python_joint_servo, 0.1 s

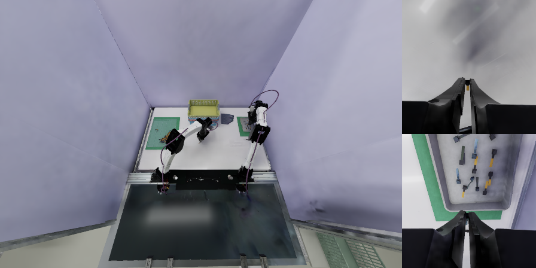R joints -19 143 141 -75 -2 -15, 475 -458 91, 24 -3 -97, -4 -100 2, 6. L joints -43 130 110 -63 1 -3, 314 7 50, 8 -9 -99, -65 -76 2, 6. Camera -169 17 954, 52 -1 -85, -1 -100 1
right.servo_j([-0.327, 2.489, 2.463, -1.312, -0.040, -0.262])
right.gripper.move(0.006)
left.servo_j([-0.751, 2.263, 1.911, -1.104, 0.024, -0.044])
left.gripper.move(0.006)

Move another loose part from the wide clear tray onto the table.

right.servo_j([-0.345, 2.583, 2.544, -1.336, -0.075, -0.307])
right.gripper.move(0.002)
left.servo_j([-0.771, 2.298, 1.970, -1.105, -0.004, -0.073])
left.gripper.move(0.001)
